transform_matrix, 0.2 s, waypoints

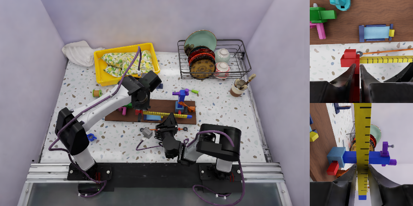R 243 -71 117, 98 17 -8, 9 -5 99, 18. L 264 63 163, 39 -1 -92, -7 -100 -2, 8. Camera -159 8 966, 49 -1 -87, 0 -100 1
right matrix: -0.168 0.091 0.982 0.243 0.983 -0.055 0.173 -0.071 0.070 0.994 -0.080 0.117; gripper: 0.018
left matrix: 0.916 -0.073 0.395 0.264 -0.074 -0.997 -0.014 0.063 0.395 -0.017 -0.919 0.163; gripper: 0.008

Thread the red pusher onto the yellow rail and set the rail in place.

right matrix: -0.173 0.094 0.980 0.243 0.983 -0.051 0.178 -0.071 0.066 0.994 -0.083 0.116; gripper: 0.003
left matrix: 0.918 -0.063 0.392 0.263 -0.067 -0.998 -0.003 0.055 0.391 -0.024 -0.920 0.163; gripper: 0.000
